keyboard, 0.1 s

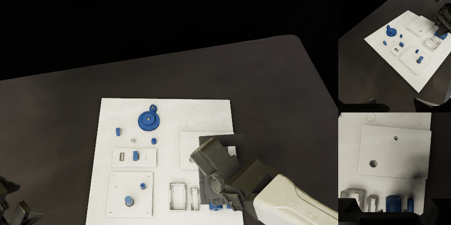R 131 702 137, -2 94 34, 100 0 8, 42. L -264 575 95, 51 69 52, 72 0 -70, 74. Camera 744, 2 89 46, 100 -3 0

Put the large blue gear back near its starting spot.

R> a1 r9 s5
